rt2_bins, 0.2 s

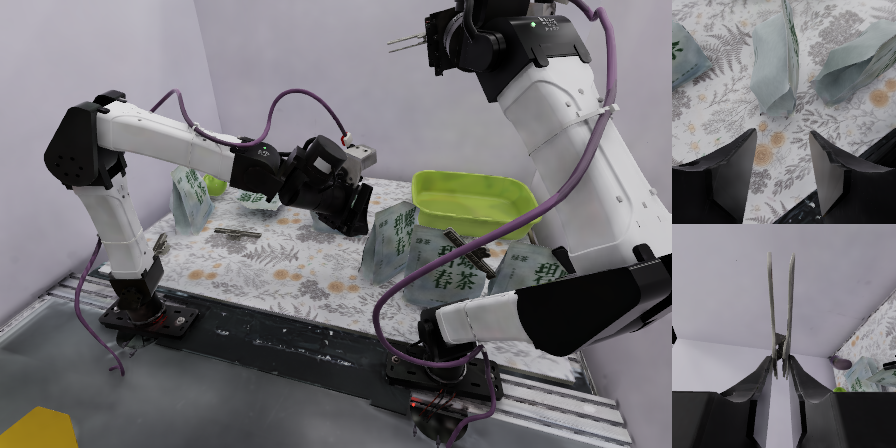R 254 -221 523, 100 -1 0, -1 -26 -97, 12. L 179 -114 197, 66 -55 -51, -63 -78 2, 47. Camera -365 -186 576, 80 17 -57, 20 -98 -1

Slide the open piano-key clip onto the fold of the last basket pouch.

0 128 128 128 128 127 128 255 128 128 128 128 128 129 126
